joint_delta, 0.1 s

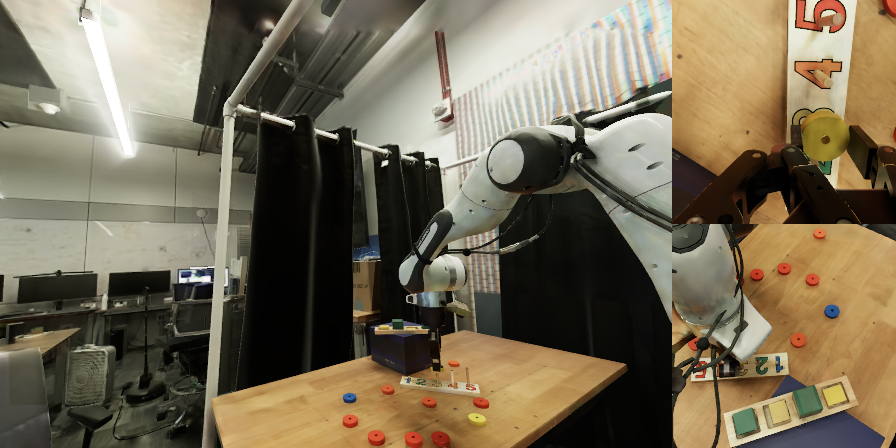R joints 2 19 -13 -113 7 132 -59, 597 -107 66, 0 1 -100, -69 72 1, 35. Camera -62 505 381, 90 -42 14, -41 -91 -5

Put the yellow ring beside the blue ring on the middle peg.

R500505500502501502500465
